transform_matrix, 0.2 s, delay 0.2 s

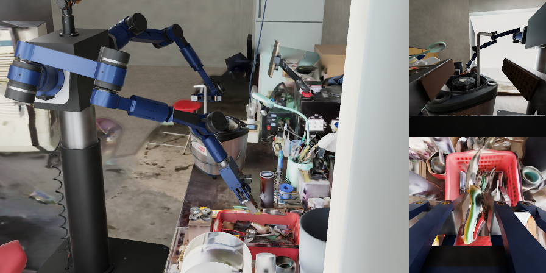R 672 -216 128, 53 5 -85, 9 -100 0, 21. L 367 400 294, 20 -95 26, -98 -21 0, 74. Camera 857 -1698 969, -21 90 -37, 97 23 0
right matrix: 0.841 0.090 0.533 0.672 0.078 -0.996 0.046 -0.216 0.535 0.003 -0.845 0.128; gripper: 0.021
left matrix: -0.057 -0.979 0.197 0.367 0.253 -0.205 -0.946 0.400 0.966 -0.004 0.259 0.294; gripper: 0.074

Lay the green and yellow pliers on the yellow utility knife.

right matrix: 0.845 0.188 0.500 0.565 0.185 -0.981 0.056 -0.124 0.501 0.045 -0.864 0.189; gripper: 0.000
left matrix: -0.057 -0.979 0.197 0.367 0.252 -0.205 -0.946 0.400 0.966 -0.004 0.258 0.294; gripper: 0.075
